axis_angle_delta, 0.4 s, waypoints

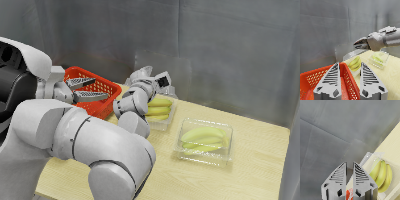R 605 -8 206, 89 23 -39, -21 -54 -81, 25. L 463 134 196, 80 -50 -34, -53 -85 0, 84. Camera -352 -443 1062, 66 31 -68, 42 -91 0

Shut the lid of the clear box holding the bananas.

right position: -3.5 -0.6 -2.3; rotation: 0.77 0.57 -0.27 10.6; gripper: 2.6
left rotation: -0.18 0.98 0.03 0.1; gripper: 8.5
